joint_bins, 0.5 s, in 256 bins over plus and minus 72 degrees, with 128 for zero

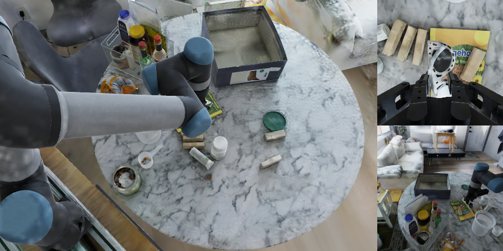R joints -200 -69 108 -128 -90 179, 567 -61 89, 0 1 -100, 31 95 0, 27. Camera 193 -356 885, 34 30 -89, 66 -75 0

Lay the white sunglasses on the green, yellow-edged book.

129 128 130 126 128 128 1
